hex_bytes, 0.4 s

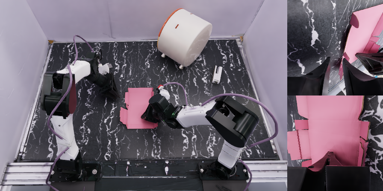R -1 928 439, -48 69 54, 82 57 1, 0. L -140 909 541, 59 80 5, 80 -60 7, 25. Camera 946, 0 86 51, 100 0 0

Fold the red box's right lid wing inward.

800800800800800800FFF8098018818078107E8BAA
